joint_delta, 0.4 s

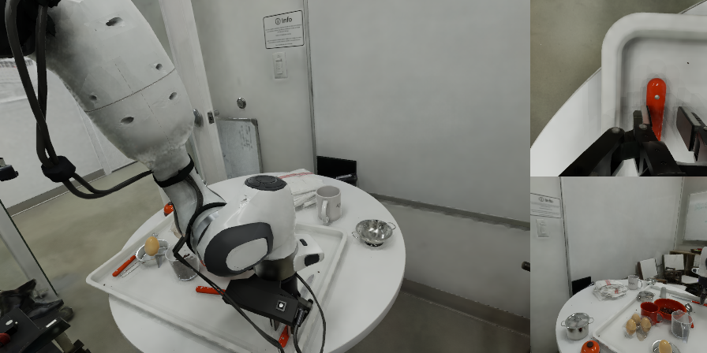R joints -32 44 2 -121 -6 164 -30, 466 -264 31, -3 0 -100, -10 99 1, 27. Camera 133 -518 585, 73 53 -43, 53 -84 -13

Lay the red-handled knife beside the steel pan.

R492523507515502521484473
